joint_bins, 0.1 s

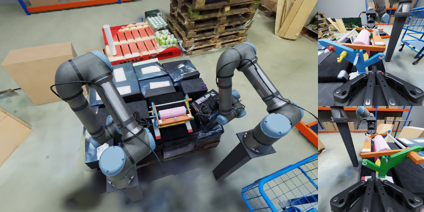R joints -69 -156 -138 52 142 -56, 340 -183 141, 0 85 -53, 100 1 1, 0. L joints -64 -139 -146 -19 39 -228, 332 182 132, 0 -86 -50, -100 0 -1, 0. Camera -264 245 1146, 59 -12 -79, -22 -98 -1

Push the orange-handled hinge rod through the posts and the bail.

128 127 129 129 129 129 0 128 128 128 128 128 128 0
